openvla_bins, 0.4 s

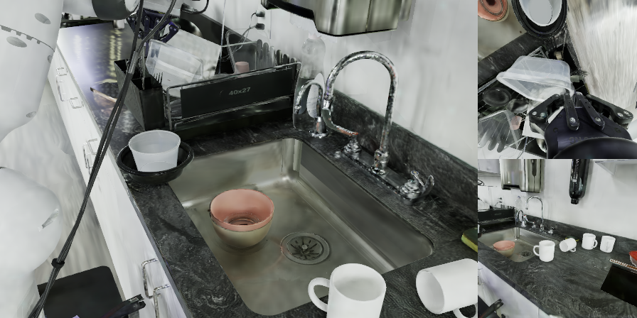R -223 -274 1191, -21 77 60, -97 -22 -5, 8. Camera 727, 0 -87 -50

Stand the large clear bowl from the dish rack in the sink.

138 103 99 128 128 128 1
